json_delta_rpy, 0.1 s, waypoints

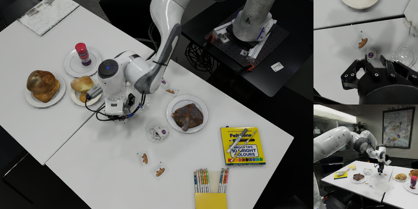R 739 -102 30, -1 3 -100, -100 3 1, 54. Camera 960 333 1037, -32 -33 -89, -72 70 0

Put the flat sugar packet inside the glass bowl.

{"arm": {"position": {"x": 5.9, "y": -1.5, "z": -12.3}, "rotation": {"roll": -1.7, "pitch": -0.6, "yaw": 0.6}, "grip": 0.64}}
